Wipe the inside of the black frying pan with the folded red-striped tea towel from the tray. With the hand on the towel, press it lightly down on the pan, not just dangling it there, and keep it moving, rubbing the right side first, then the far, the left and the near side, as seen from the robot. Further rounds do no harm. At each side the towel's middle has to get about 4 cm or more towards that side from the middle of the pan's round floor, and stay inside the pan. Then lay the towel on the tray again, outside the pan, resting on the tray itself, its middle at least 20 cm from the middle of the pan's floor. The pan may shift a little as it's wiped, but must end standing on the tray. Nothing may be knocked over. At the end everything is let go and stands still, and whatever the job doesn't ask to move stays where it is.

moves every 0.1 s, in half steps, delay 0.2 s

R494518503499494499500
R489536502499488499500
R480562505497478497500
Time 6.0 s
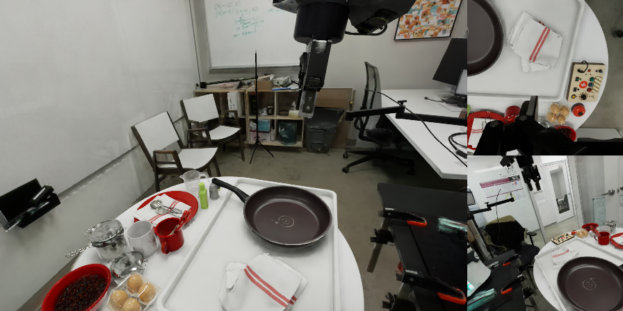C527 R530535345484598486482483403088e654446324

R470582505496470496500
R466582504495470497500
R460586503495468497500
R456586505495466497500
R452586506495464497500
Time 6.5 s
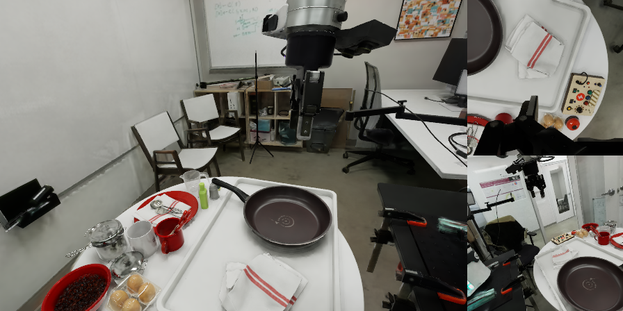C527 R529547346490598483495483402088e645445327

R449588506495464497500
R444590507493464498500
R444592507493464498500
R443594508495464497500
R444594510495464497500
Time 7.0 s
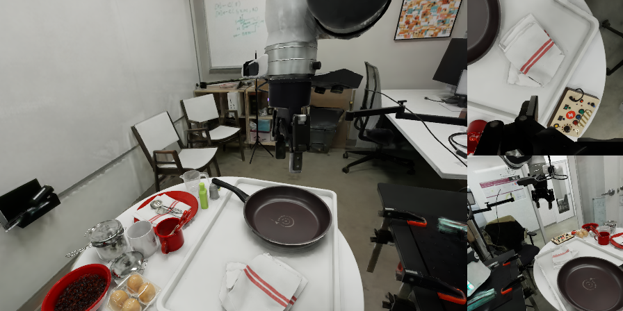C527 R524564346498598480515480403088e628445331

R443594508495464497500
R443594508495464497500
R443596508495464497500
R443596508493464498500
R442596507493464498500
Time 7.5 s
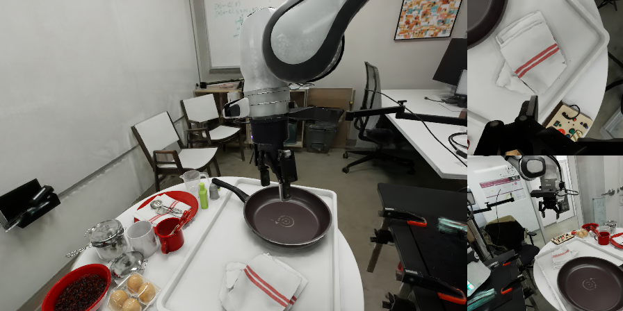C527 R520579348506597478533477408088e611449333

R442598507493464498500
R442598507493464498500
R441598509493464498500
R443598511493462498500
R444598512495462497500
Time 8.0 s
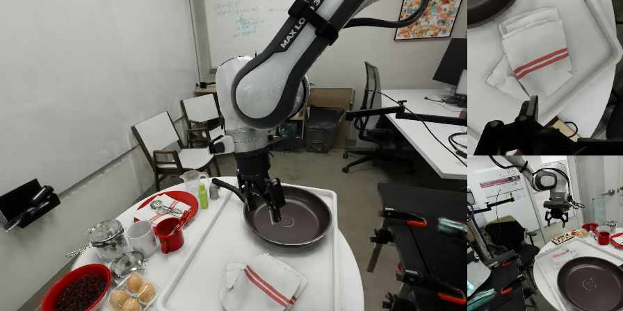C527 R513598349516596477553472420088e591460336

R448594514495464497500
R452586516496466496500
R458572513496470496500
R465550512497476497500
R470538511497480497500
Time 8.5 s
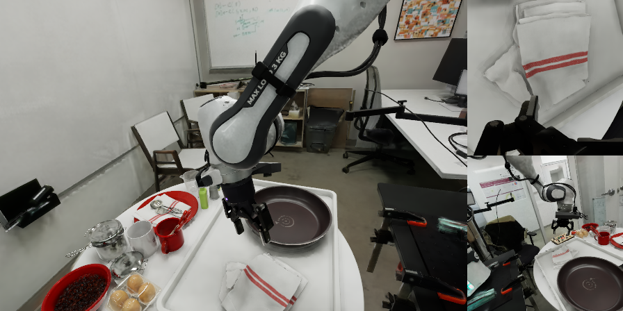C527 R507616350522595478567469433088e578473339

R474528510497482497500
R478524509497484497500
R480520507497486497500
R483518508497486497500
R484512506497490497500
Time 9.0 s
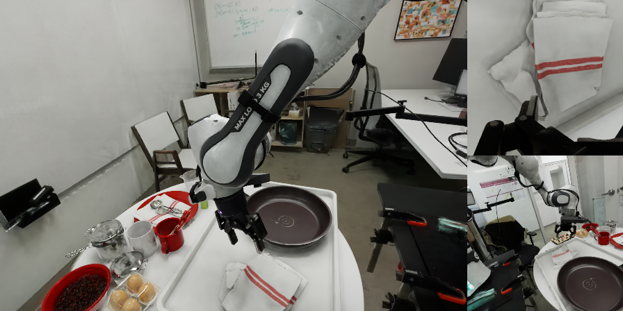C527 R504624351525595480573468440088e572481340

R484512506497490497500
R484512506499490499500
R485512508499488499500
R488508505499490499500
R490504504499492499500
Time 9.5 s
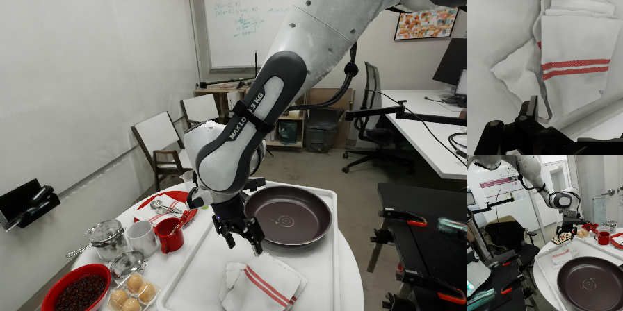C527 R502627351527594480575467443088e570484341

R491500505499494499500
R491496505
R493494504
R493496504
R497498503
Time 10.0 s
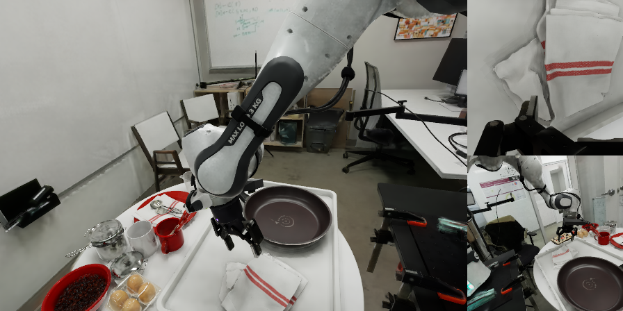C527 R502628351528594481576466445088e569486341

hold
hold
hold
hold
R495516497500500500485
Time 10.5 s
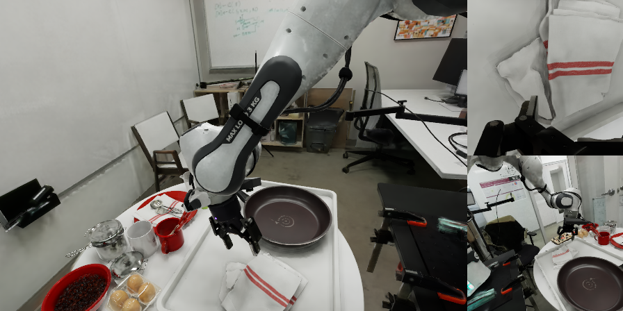C527 R501628352528594481577466446088e568487342

R488534495500500500485
R482560492500500500464
R478576490500500500474
R478568493501500501477
R479566497501500501484
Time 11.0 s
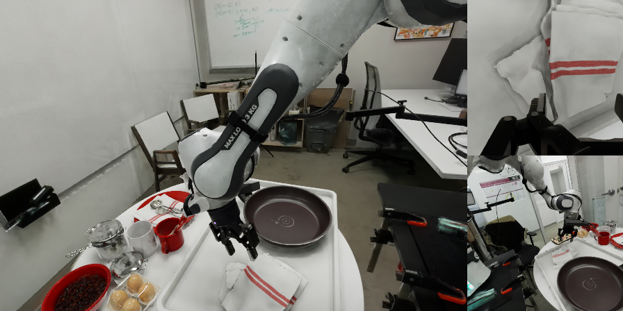C527 R500632351529594480577465447070e567490342

R480558502501502504493
R481552503
R483540502503502506500
R486534502
R487528501
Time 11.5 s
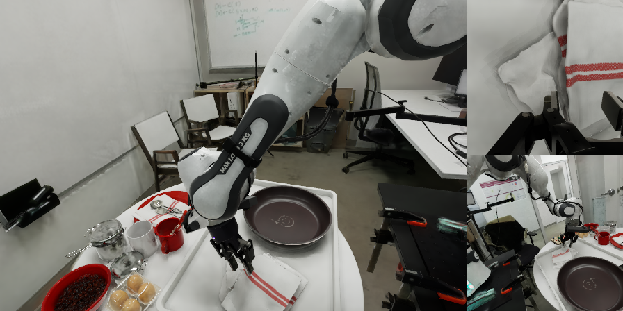C527 R499643350530593480577463447050e563499343

R490526501
R490526501
R492526500
R494526500
R494528500
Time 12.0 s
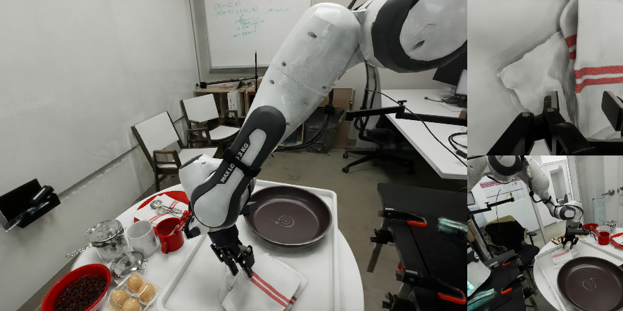C527 R499647350530593480577464447050e562502343

R494526500
R494524500
R494522500
R494522500
R496520501
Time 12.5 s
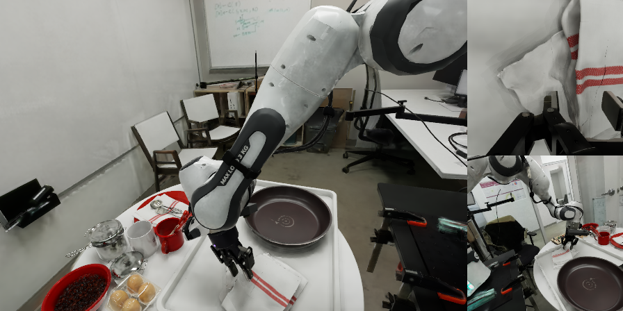C527 R499648349530593480577464447050e562503343

R497516500
R500510500
R500506500
hold
hold
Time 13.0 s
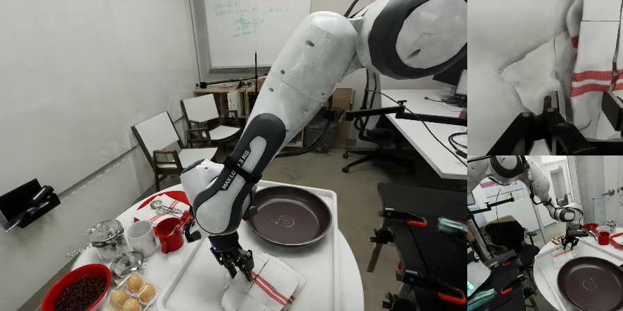C527 R498650349528594481578466447050e562504343

R500500500500500500485
R500498500500500500485
R501498499500500500469
R503498497500500497477
R503498497499500499460
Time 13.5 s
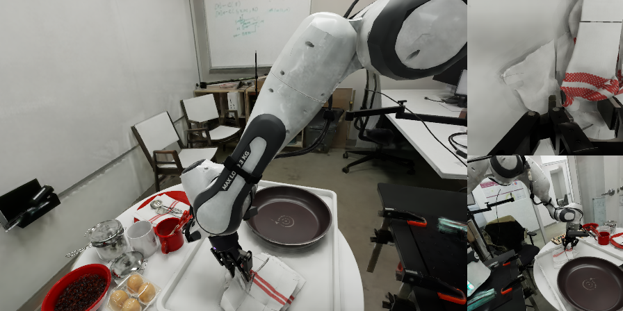C527 R498650350528594481578466447041e561504343

R503498497499500499460
R503498497499500499460
R503496497
R503486497
R503474497
R503456497
R503438497
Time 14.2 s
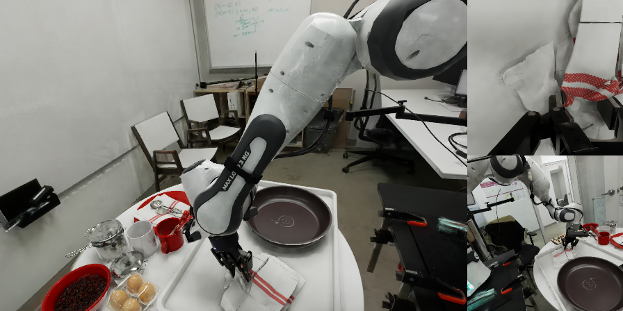C527 R498651350528594481578466447041e562504343

R504414499501506499490
R510394499501510499490
R517376501503524500462
R525362501506538500462
R531354505507548502462
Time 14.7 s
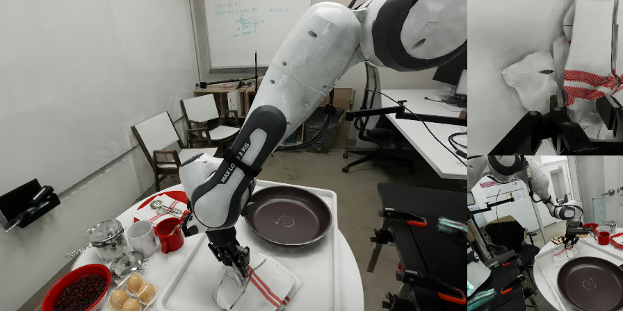C527 R496645350526595481577468445039e563500343

R535352506507554505490
R539356511508556506490
R546364512509556508490
R556376520509556508490
R562388525509556508490
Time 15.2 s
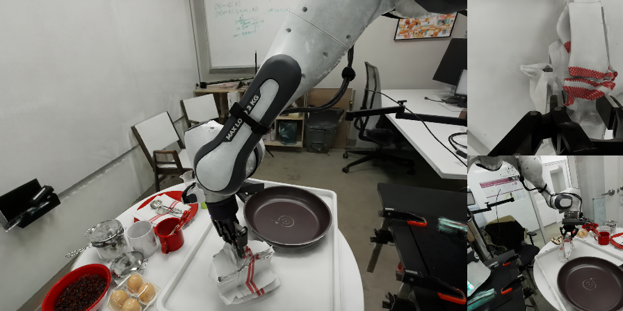C527 R496626353517596479560473424038e570485342

R573402537510554505490
R581414546508552503490
R576428540507544502490
R578442543504540502490
R580452547504538502490
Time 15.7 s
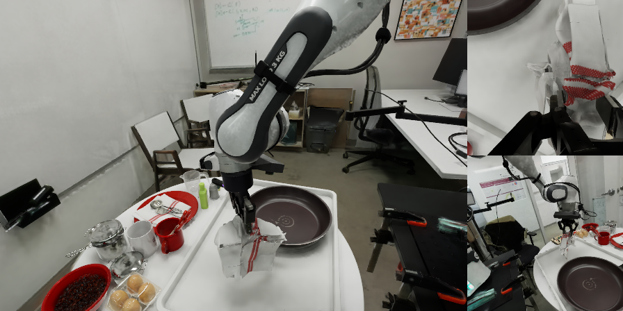C527 R503613361508598482534480408038e580471341

R582460553504538502490
R567464539501530501490
R567466539501530501490
R567466542503530503490
R572468551503534503490
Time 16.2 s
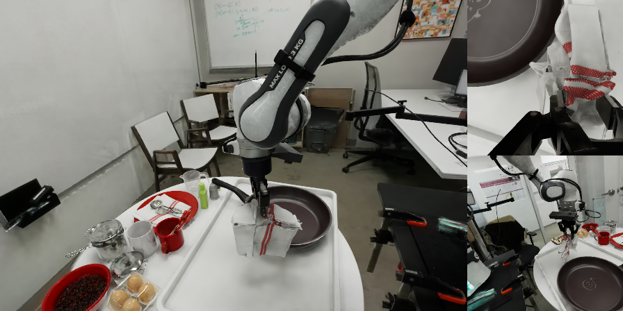C527 R514611371505599485517484403038e586465342

R563468537501528504490
R566468540501528504490
R566468543501530504490
R571470549501534504490
R559470536500528503490
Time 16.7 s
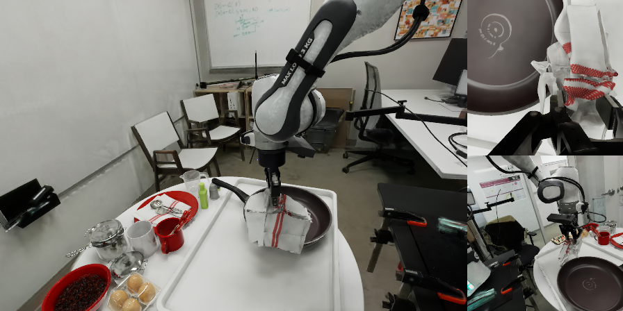C527 R524611382503599487502487401038e590463344

R560470537501528504490
R555470534501528504490
R553470533501528504490
R546470521500524503490
R539470516498520504490
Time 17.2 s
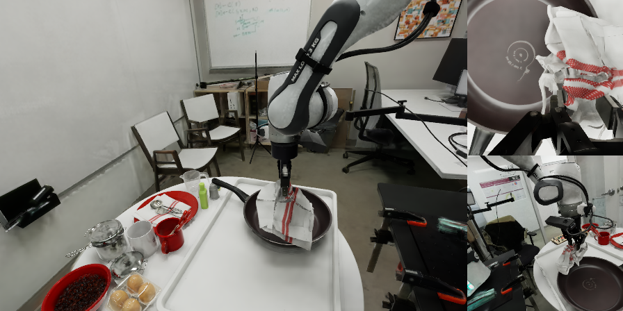C527 R534611394501600490485491402038e593461347

R533470510500518506490
R529472509500518506490
R528472504498516504490
R525472501498514504490
R520472498498512504490
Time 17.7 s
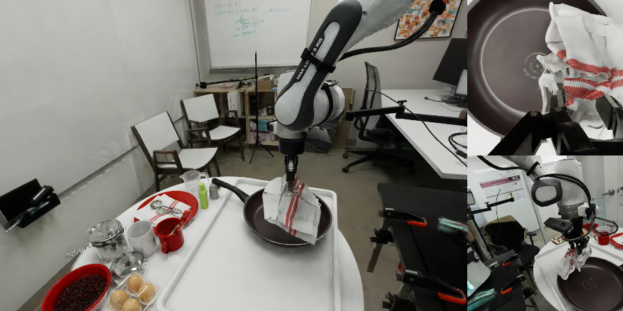C527 R540611400500600492476492403038e594461348

R519472497498512504490
R519472497497512505490
R520472498497512505490
R517472495497510505490
R515472492498508504490
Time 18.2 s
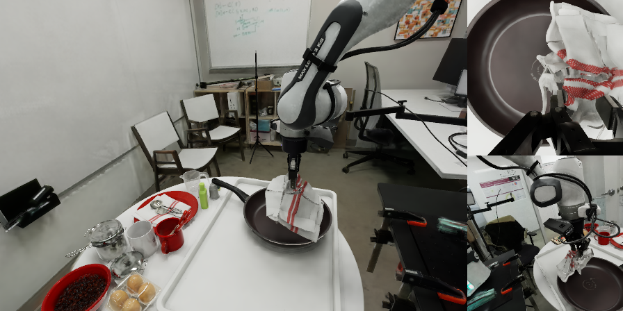C527 R543611403500600493472493404038e595461349

R511472488498506504490
R508472485497506505490
R508472485497506505490
R508472485497506505490
R506474486498504504490
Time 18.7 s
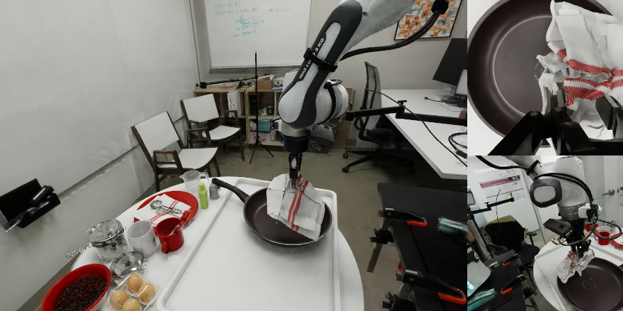C527 R544611404500600493470493405038e596460349

R505478490
R502486493
R499494496
hold
R497506500
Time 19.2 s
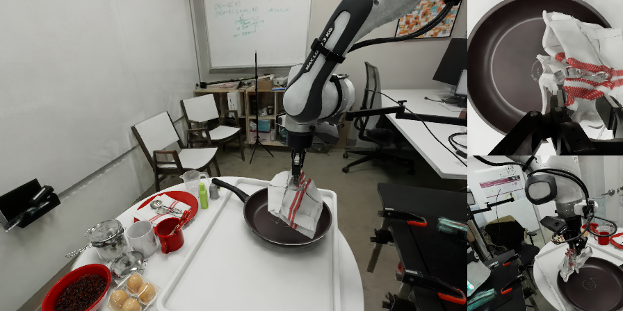C527 R545607402497600492468491405038e599458348

R497508503
R497506503
R498506504
R498506504
R498506504
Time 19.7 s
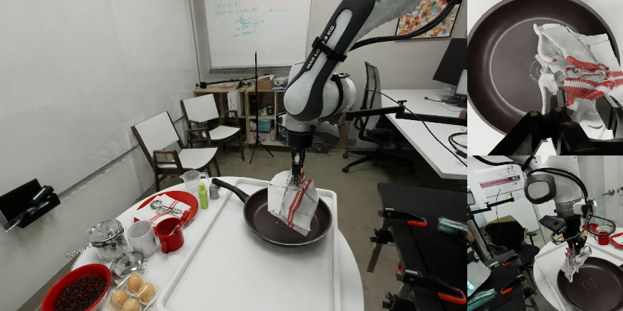C527 R545606401497600492468491406038e600457348

R498506504
R496504504
R496502504
R496500504
R497500503
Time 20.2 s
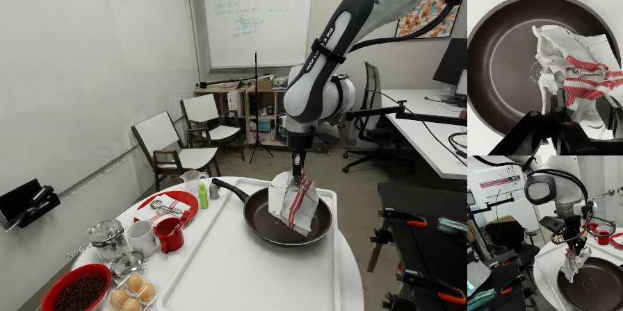C527 R545607401498600492468492405038e599458348

hold
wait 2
R499520501
R497540503
R492566518
R485584532501494501490
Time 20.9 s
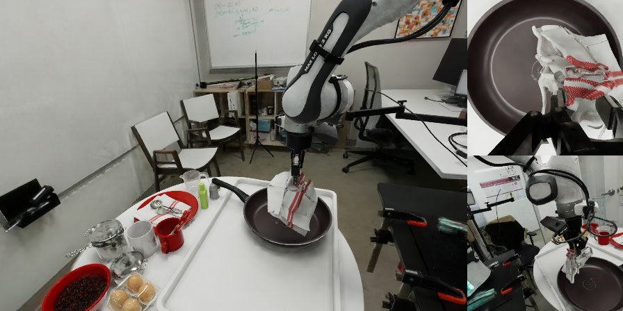C527 R545608402498600492468492406038e598459348

R485582540501492501490
R483578559503486503490
R479572572501484504490
R479562570501482504490
R479566572501482504490
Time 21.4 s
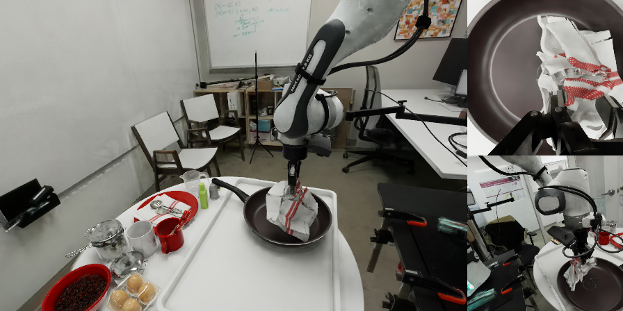C527 R543620406500600491469491405038e590466354

R479570572500482503490
R480562561500484503490
R481568560500488503490
R483570559498490504490
R485558546498492504490
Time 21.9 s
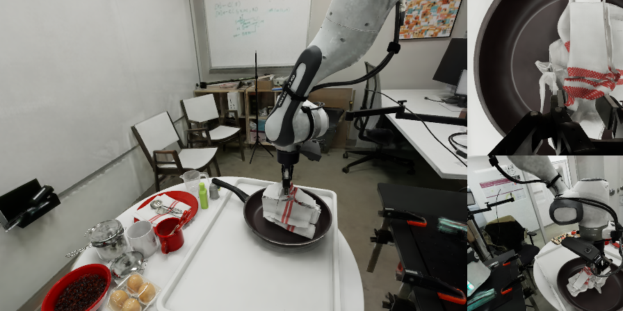C527 R541630419500600492476493403038e584477362

R488558540498494504490
R490556533497494503490
R490548525497494503490
R492540518503494503490
R494532514505494503490
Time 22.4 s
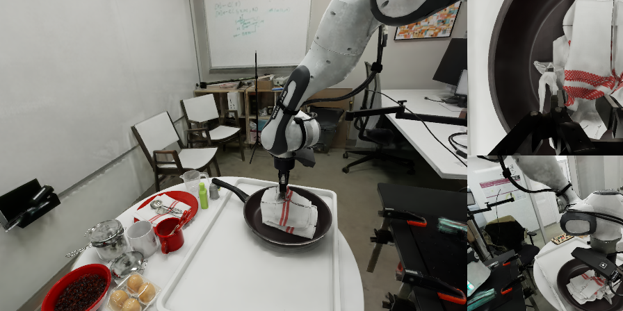C527 R540640426500600493478493403038e580487368

R498524510510496502490
R499522511514496501490
R502520509518496500490
R507520507520496498490
R510522505521498497490
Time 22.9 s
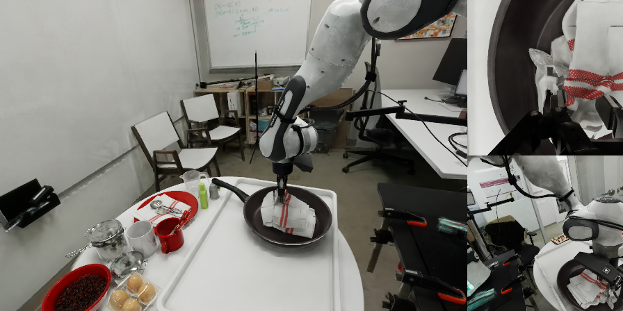C527 R538645428500600495479495402038e578491369

R514524504521500497490
R517528501521500497490
R520530501521500497490
R523532498520500495490
R524532500517500495490
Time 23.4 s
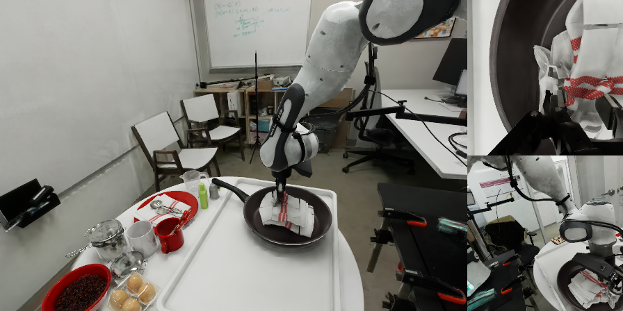C527 R537646429501600505480505402038e575492366

R524530500513500496490
R524530500509500498490
R524528500506500497490
R524528500
R524528500
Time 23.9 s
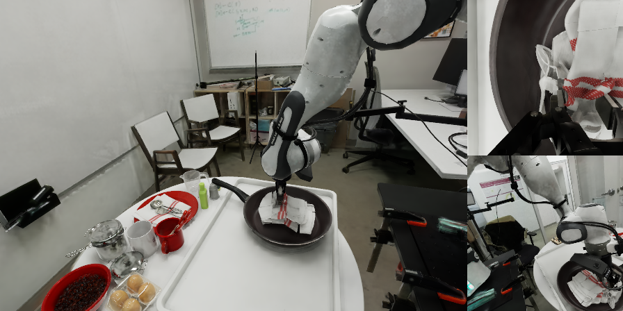C527 R537647428502599512480512403038e573493362

R524528500
R524528500
R524528500
R524528500
R524528500
R524528500
R524528500
R524528500
R529524506509496495490
R536520511515492492490
R543514518522488488490
R551510524528484486490
R552506531531482486490
R550502538531482486490
R524504535527490497490
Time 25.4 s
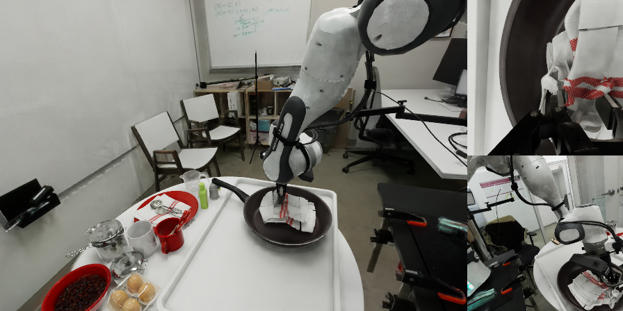C527 R538646430504598520485520403038e570494359

R492502534521498508490
R469502520515506516490
R452500506507512523490
R439502495503516527490
R433504485497518530490
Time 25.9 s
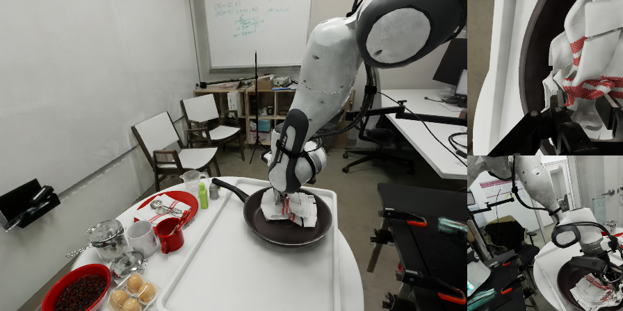C527 R539646434503595531488531406038e568497355

R426508475491518529490
R417510467487520530490
R419512457483520529490
R422514449480518526490
R429514429476516521490
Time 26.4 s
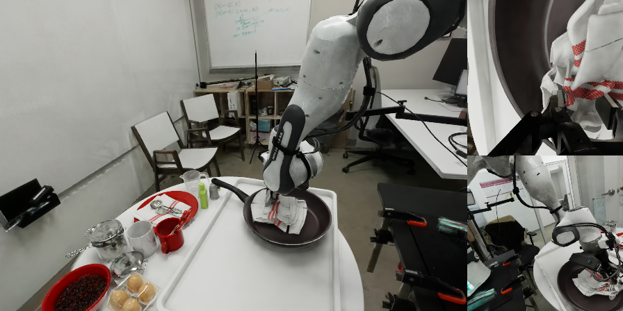C527 R530646430494596528474525407038e569496358

R435512413473516518490
R452510395470514511490
R468504384466510507490
R495504381466506498490
R519504381468502494490
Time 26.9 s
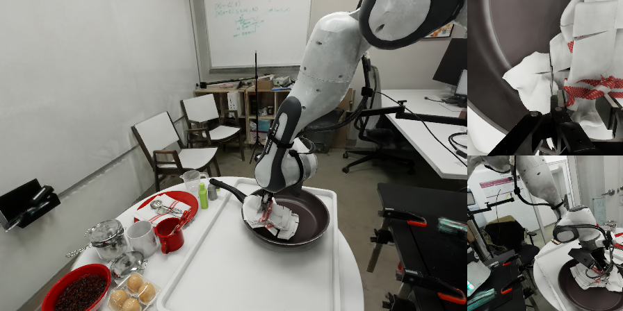C527 R521647419487598516463510408038e572495362

R546504392471498488490
R565504399473494484490
R583504410477488480490
R595502420480482478490
R605496438489476475490
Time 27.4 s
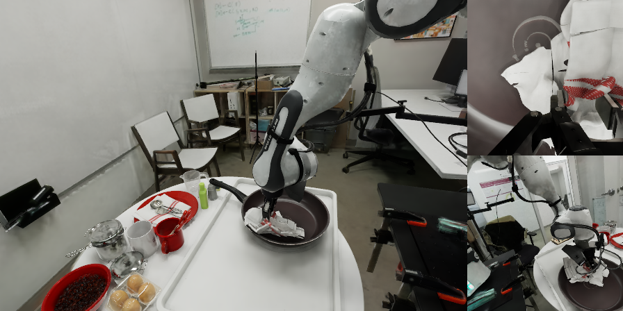C527 R524649404492600500462497407038e573492362

R614490454492472473490
R620486473496468471490
R623484487499468472490
R616484509504468475490
R611486525507468478490
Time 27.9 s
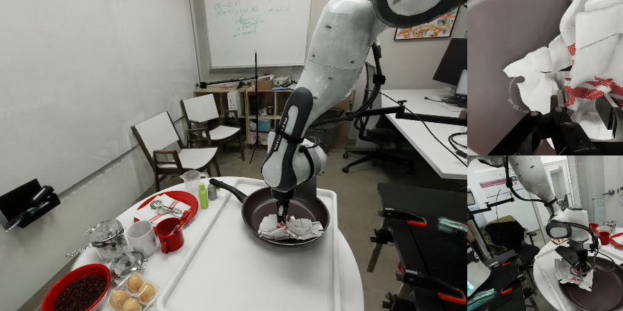C527 R535649398503600494470495405038e574488359

R600490540510468481490
R592494552512468481490
R577496565515468484490
R564498574518470487490
R544504555515476492490
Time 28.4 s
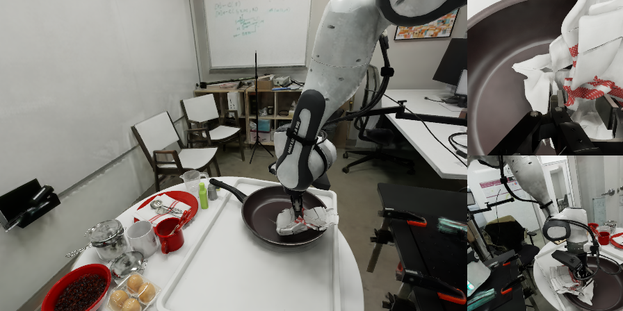C527 R551647406518598502486504401038e573486356

R517506552517482498490
R500506548518486502490
R492506551517488504490
R493508541514490504490
R485510532511494506490
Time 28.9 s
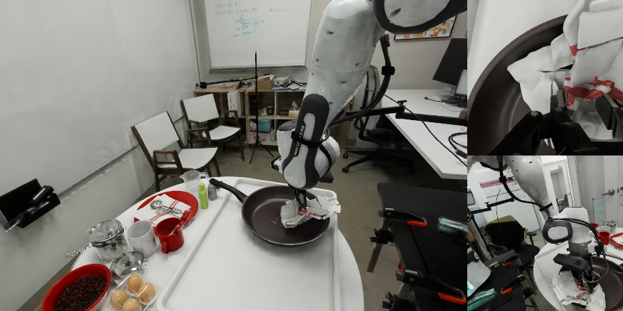C527 R555645416520597512495513401038e572487354

R482512524509496508490
R478514520508498509490
R478516517507500507490
R479516513505502509490
R484516509504502507490
